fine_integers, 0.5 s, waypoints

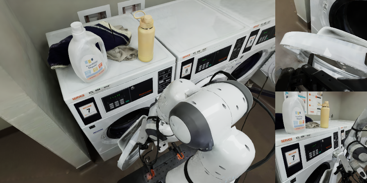R 346 60 -323, 46 38 -80, 71 -70 8, 89. Camera 34 242 641, 53 -29 -80, -48 -87 0
34551,5953,-32261,-25910,-11267,-9030,8853

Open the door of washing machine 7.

33308,5627,-32693,-25878,-11333,-8591,8860
